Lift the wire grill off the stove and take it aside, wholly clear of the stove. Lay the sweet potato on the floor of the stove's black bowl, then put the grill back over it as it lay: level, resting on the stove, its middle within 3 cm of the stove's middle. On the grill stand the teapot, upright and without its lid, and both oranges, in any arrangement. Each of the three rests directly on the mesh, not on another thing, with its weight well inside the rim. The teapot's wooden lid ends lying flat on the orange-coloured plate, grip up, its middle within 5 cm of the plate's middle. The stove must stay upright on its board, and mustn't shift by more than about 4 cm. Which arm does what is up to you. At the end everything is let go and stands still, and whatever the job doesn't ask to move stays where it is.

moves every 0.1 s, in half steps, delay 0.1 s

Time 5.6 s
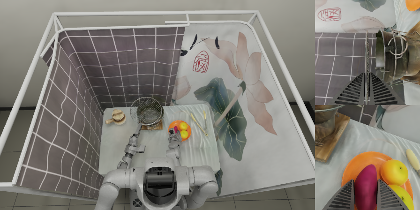C560 R540871395512575565594470516051e533800259 L468829396530500595498600501009e411790244

R504474500504498502490 L450496449500492500491
R503468499504496500490 L443502444498492499491
R500482496 L466504462
R496468498506494500490 L468504463498496499491
R493446501510492502490e511494474 L454498455500494500491
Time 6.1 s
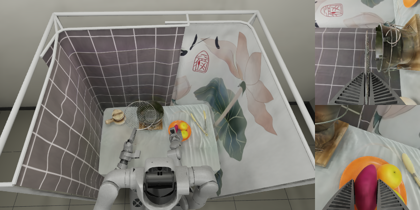C560 R541865396511573568594471517051e535800257 L457828386526500597499600501009e408781235

R492432503512490503490e512494472 L445500444500492500491
R491458501507492503490 L468502463
R487458505508492501490 L466500462498494499491
R480444511512490503490 L452494454500494500491
R477430514514490504490e504496486 L445496444497492501491
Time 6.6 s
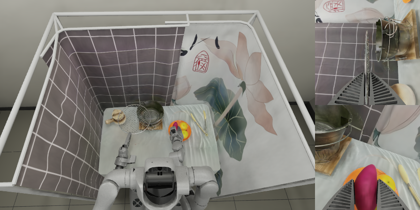C560 R539852397504567574593471521051e538800253 L447827376521499598499600501009e407773229

R484458506508492501490e491492490 L468500463
R476462511507492503490 L472486464498496499491
R466452518509492504490 L458470461501494498491
R461436527514490504490 L454468450500492500491
R479456519510494502490 L475482466
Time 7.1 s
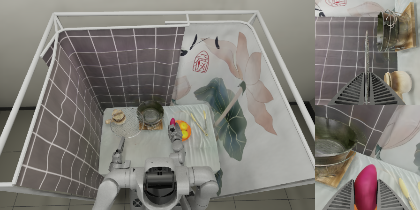C560 R531838401496560580592472526051e538799252 L435822366516499599498600501009e406761222

R468448525513492501490e490498504 L469466461498494499491
R448430537516488503490e488502512 L448438452501490498491
R449432535516488504490 L457444452498492499491
R464446528512492503490 L471462460498494499491
R480470516508494501490 L488480478
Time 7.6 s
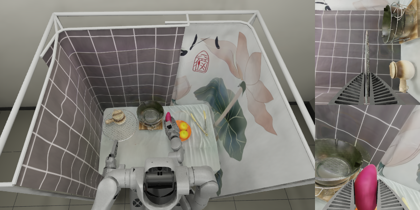C560 R523827407490553584591471529051e537800254 L427812357510499599498600501009e406749216

R492484508 L496494490
R501494503
hold
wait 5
R480500511497500501490
R460500522497498501490
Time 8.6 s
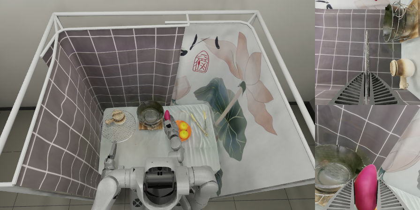C560 R521824408488550585591470530051e537801256 L426810355509499600498600501009e406745214

R442496534498496499490
R437494541498496499490
R434492544498496499490
R456492532e464496539
R456492532498498499490e462492538
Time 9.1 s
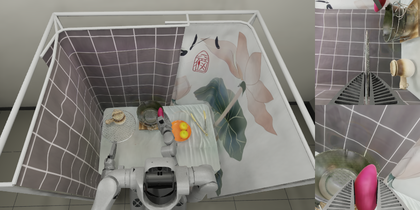C560 R508825416486553584589470534051e532802267 L426810355509499600498600501009e406745214

R441494536
R428490542498496499490
R453490530
R458502532496498498490
R450520536493500497490
